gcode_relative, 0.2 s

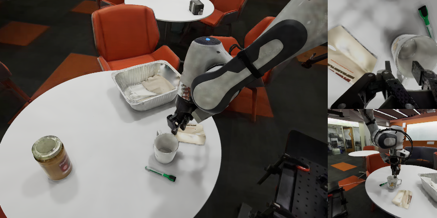R 578 16 139, 4 11 -99, 33 93 12, 39. Camera 424 477 729, 30 -63 -72, -86 -51 8

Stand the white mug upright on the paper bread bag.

G91 G1 X1.6 Y0.8 Z-10.7 A0.0 B0.0 C0.0 S38.8
